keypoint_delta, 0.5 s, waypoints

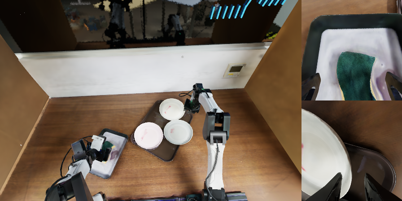R 243 834 613, -23 95 22, 90 29 -31, 31. L -281 831 348, 23 70 68, 95 1 -33, 86. Camera 889, -1 76 65, 100 1 0

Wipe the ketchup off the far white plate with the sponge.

R493517501503503494495500497 L504529493499502495508506494
